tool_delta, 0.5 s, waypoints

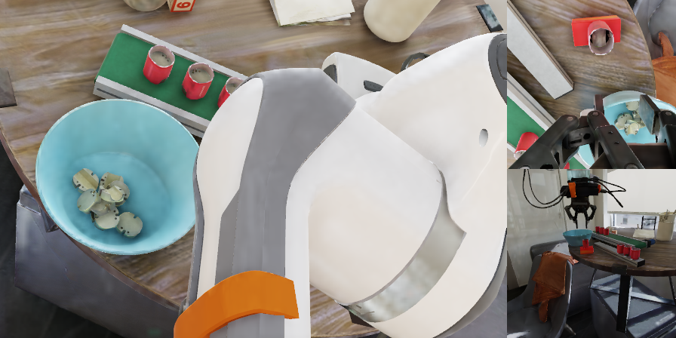R 184 590 255, -16 98 12, -72 -4 -69, 42. Camera 711, 28 85 45, 95 -31 0

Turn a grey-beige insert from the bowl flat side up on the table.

R413542566486465564499
